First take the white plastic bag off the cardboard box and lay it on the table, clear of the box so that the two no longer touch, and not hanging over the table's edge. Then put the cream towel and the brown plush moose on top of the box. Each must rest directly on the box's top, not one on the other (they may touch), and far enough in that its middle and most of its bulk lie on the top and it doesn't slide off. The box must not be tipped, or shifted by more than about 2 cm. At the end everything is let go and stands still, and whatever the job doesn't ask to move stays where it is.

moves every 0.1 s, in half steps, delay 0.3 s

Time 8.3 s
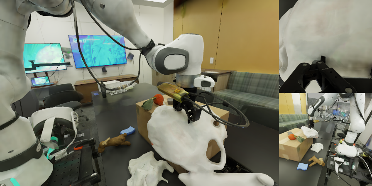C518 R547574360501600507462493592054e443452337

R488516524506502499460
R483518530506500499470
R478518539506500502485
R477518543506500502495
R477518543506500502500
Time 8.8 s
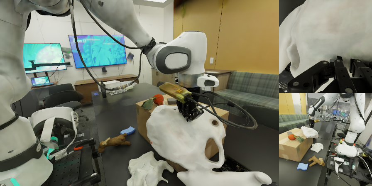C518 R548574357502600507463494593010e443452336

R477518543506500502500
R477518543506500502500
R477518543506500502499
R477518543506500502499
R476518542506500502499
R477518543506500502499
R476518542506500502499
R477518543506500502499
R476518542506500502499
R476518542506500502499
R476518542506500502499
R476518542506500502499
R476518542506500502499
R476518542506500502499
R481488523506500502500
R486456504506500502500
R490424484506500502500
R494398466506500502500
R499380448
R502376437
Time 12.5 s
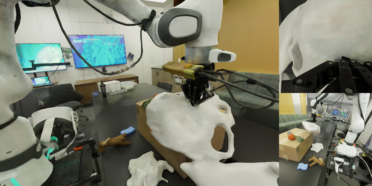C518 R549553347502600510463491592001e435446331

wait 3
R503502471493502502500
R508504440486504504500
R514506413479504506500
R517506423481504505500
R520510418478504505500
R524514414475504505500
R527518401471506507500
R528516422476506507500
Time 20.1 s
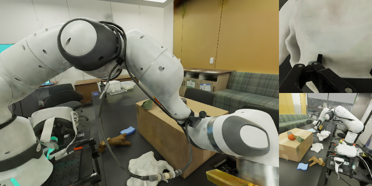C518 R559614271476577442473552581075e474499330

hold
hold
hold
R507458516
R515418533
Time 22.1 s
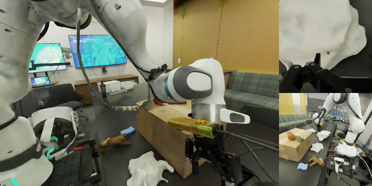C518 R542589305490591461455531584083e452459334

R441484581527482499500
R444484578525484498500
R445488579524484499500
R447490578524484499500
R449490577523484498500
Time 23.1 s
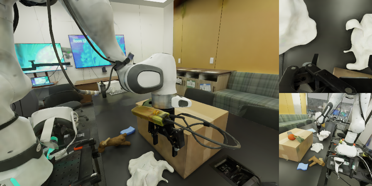C518 R518589336498599485437510577088e433445332

R467532566521486497500
R481552549515490497500
R493568533510494498500
R506580521506498499500
R517568514
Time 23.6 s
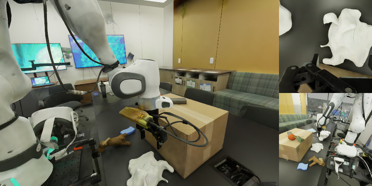C518 R506593349499600496430502571088e430443333

R525566510
R531558510
R534552509
R536548509
R539542509
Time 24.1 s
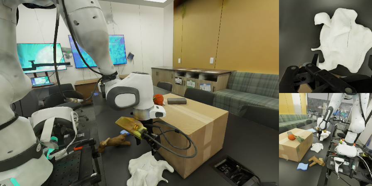C518 R501604352500600498428501570088e436447335

R541536510
R541534510
R539532509
R539532509
R538530508
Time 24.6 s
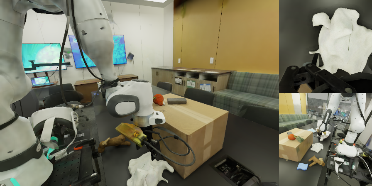C518 R501611352499600498428501570088e441451337

R538524508
R538518508
R538514508
R538512508
R533510507
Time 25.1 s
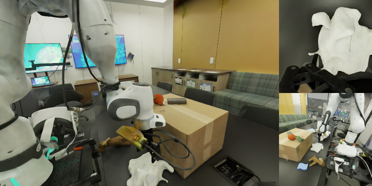C518 R501614352499600498428501570088e444453337

R525508505
R514504501
R506500499
hold
R496496499
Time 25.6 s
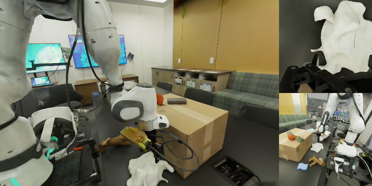C518 R505616353500600499429501570088e447455338

R494496498
R494496498
R494496498
R496496499
R496494499
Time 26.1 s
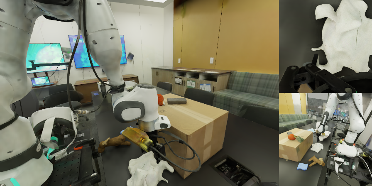C518 R506616353500600500429500570088e448456338

R497494500
R497494500
R497494500
R498494499
R497496500
R496498499
R496500499
R496500499
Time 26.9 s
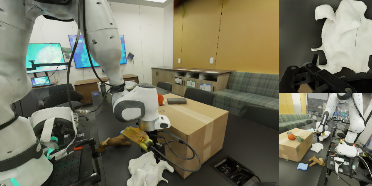C518 R506616353500600500429500570088e447456338

hold
hold
hold
hold
hold
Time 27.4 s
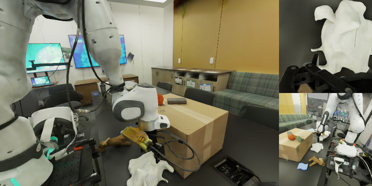C518 R506616353500600500429500570088e448456338

R501530498501498498500
R501560498501496498500
R503590497501494498500
R507586498501494498500
R511598499
R519604502
R523588503
R523594503
R523592503
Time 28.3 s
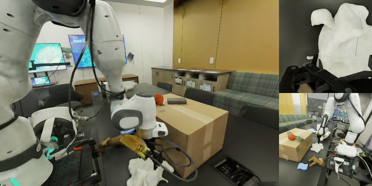C518 R503626352499600500427499569088e453462339

R522582505
R520578504
R520570504
R520564504
R519558502
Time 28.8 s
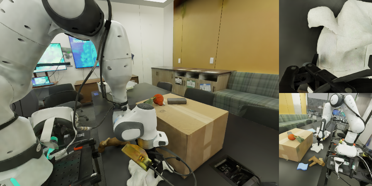C518 R503638352498600500427499569088e461472341

R517552504
R516548503
R516540503
R514532501
R513528503501496496480
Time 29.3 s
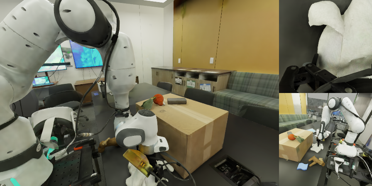C518 R504644352499600500427499569088e464478342

R512526502501496496480
R512530502500496497467
R511534499500498497477
R508540494500498497484
R506546489498498499494
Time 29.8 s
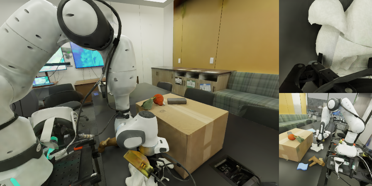C518 R504645353499600500427499568069e465479342

R507548488
R507550488
R507548488498498499460
R507548488498498499460
R507548488498498499460
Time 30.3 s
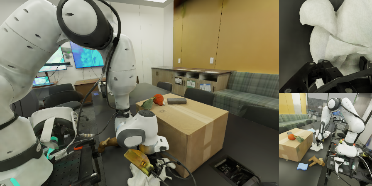C518 R505645354499600500427499568049e464479342

R506550487498498499460
R506550487498498499460
R506550487498498499460
R506550487498498499460
R506550487
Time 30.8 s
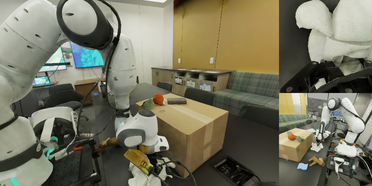C518 R505645354499600501427499568041e464479342

R506550487
R506550487
R506550487
R506550487
R506550487
R506550487
R506550487
R506550487
R506550487
R506550487
R506550487
R499504486
R493460484
R486416483
R478376482
R471348482
R466334482
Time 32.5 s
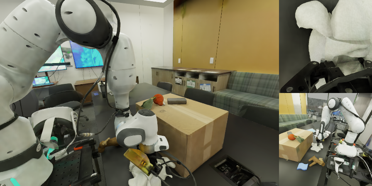C518 R505643354500600501427499568041e463476342

R461330484
R460332483
R459334484
R460336485
R468382489
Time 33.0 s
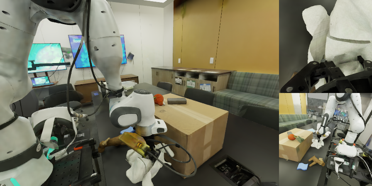C518 R502618353500600500427500568041e448457338

R478426489
R485468493
R492494494
R498504496
R503504497
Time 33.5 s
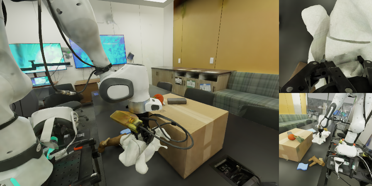C518 R498595352500600500427500568041e427442332

R505502497
R506502499
R506502499
R504502501
R504502501
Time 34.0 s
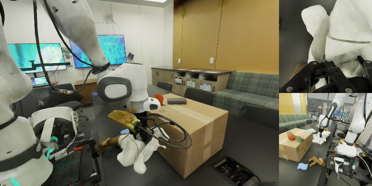C518 R496594351500600500426500568040e425441332

R504502501
R504502501
R504502501
R504502501
R504502501
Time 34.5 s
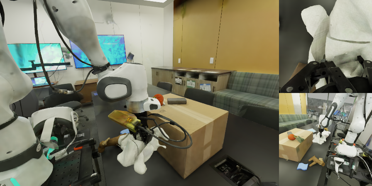C518 R496594351500600500426500567040e425441332

hold
hold
hold
hold
hold
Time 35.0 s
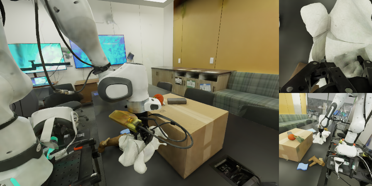C518 R497595351500600500426500567040e426441332

hold
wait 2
R500454503
R502406504
R503362505
R502332510
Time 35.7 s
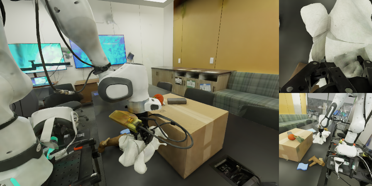C518 R497595351500600500426500567040e424441331

R498322512
R496324515
R509336523
R525346533
R547372547507514498490
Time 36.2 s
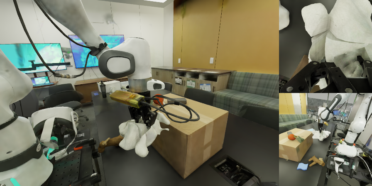C518 R500572352499600499426500567040e410436328

R567396557508526496490
R576432565511534496490
R581460569514538496490
R579480568514536499490
R582496567513534500490
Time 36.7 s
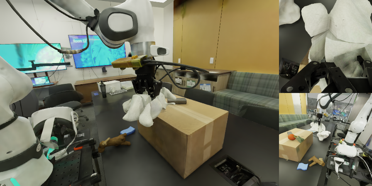C518 R507545355503600499430503572040e399435325

R589502568513534500490
R592506571514534499490
R573506560513524500490
R574508561513524497490
R580506563513526497490
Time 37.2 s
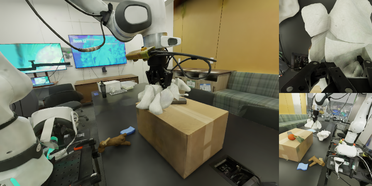C518 R521540363507600502448502585040e408436328

R591504569514530496490
R574506561511524496490
R579508562512524495490
R583508566512526495490
R593506569512530495490
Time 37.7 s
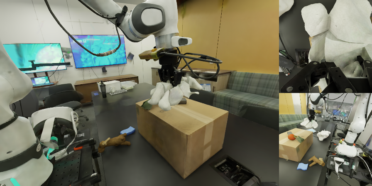C518 R534540370509600504462499593040e419439331

R575506559511522496490
R581508559509524495490
R585508560509526495490
R594506565511530493490
R578506553509522495490
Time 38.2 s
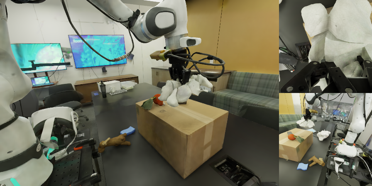C518 R547540377512599507477496597040e429443335

R581508553507522495490
R585508554507524495490
R594506559508528494490
R574506548505522497490
R577512548505524497490
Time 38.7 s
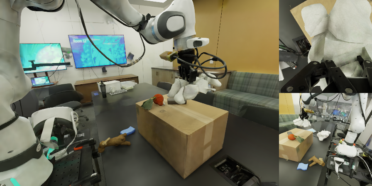C518 R559541385516598509492492599040e439449338

R582516549505528497490
R588518554505532494490
R585540554504528495490
R581560553504522495490
R564558542503516497490
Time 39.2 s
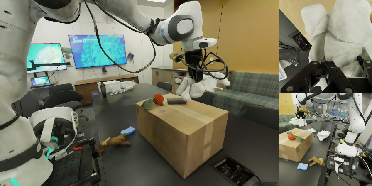C518 R572541392521597510509488599039e448458343

R550572533500510497490
R540580527
R529564524
R523568522
R520566519
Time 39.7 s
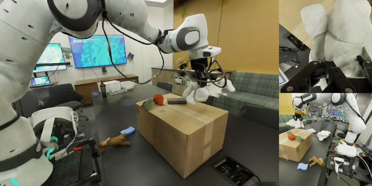C518 R582551397522597510521486597039e457469348

R517564517
R516548516
R513542516
R513536516
R511534515
